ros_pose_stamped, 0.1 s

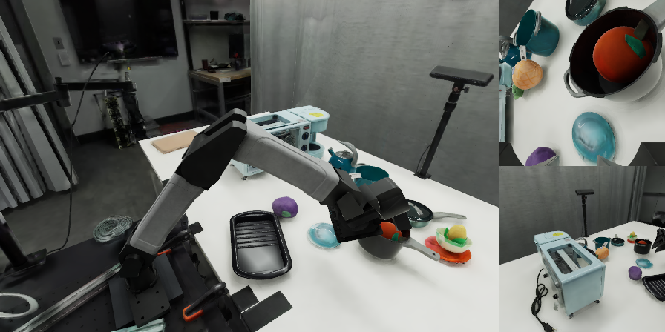R 470 -153 102, 67 37 -65, -25 -71 -66, 44. Camera 15 -458 564, 46 74 -49, 84 -54 -3
pose: {position: {x: 0.4704, y: -0.1529, z: 0.1020}, orientation: {x: -0.874, y: 0.243, z: -0.299, w: 0.297}}
gripper: {position: 0.0439}

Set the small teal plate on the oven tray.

pose: {position: {x: 0.4551, y: -0.1556, z: 0.0706}, orientation: {x: -0.887, y: 0.264, z: -0.250, w: 0.285}}
gripper: {position: 0.0440}
